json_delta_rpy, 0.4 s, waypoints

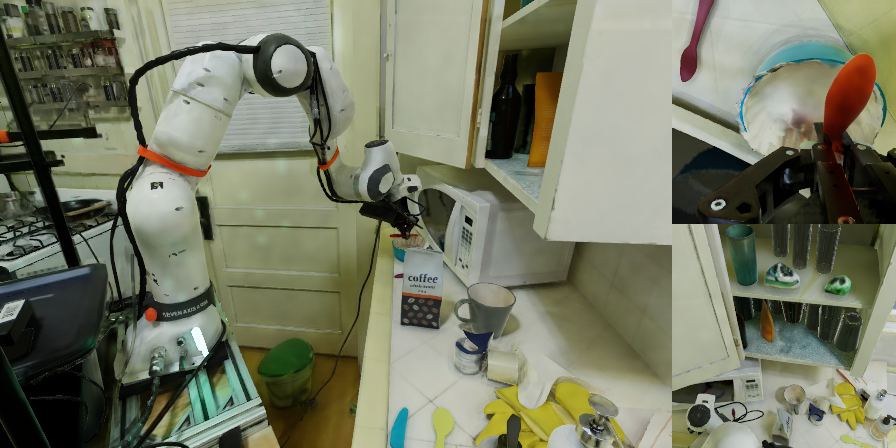R 679 89 83, 40 5 -91, -20 98 -4, 9. Camera 6 -685 529, 44 82 -37, 88 -48 -4

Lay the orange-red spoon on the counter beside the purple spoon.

{"arm": {"position": {"x": -61.9, "y": -137.3, "z": -7.5}, "rotation": {"roll": 1.5, "pitch": -7.8, "yaw": -24.9}, "grip": 0.00}}
